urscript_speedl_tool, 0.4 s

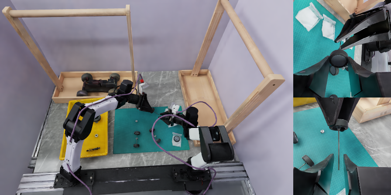R 92 872 468, -89 15 44, 43 -11 90, 19. L 32 843 497, 95 30 -7, 18 -73 -66, 34. Camera 972, 1 82 57, 100 -1 0

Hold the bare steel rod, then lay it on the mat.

speedl(in_tool([0.001, -0.002, 0.000, 0.01, 0.00, 0.00]), a=5) # right
rq_move(255) # right
speedl(in_tool([0.000, 0.000, 0.000, 0.00, 0.00, 0.00]), a=5) # left
rq_move(197) # left
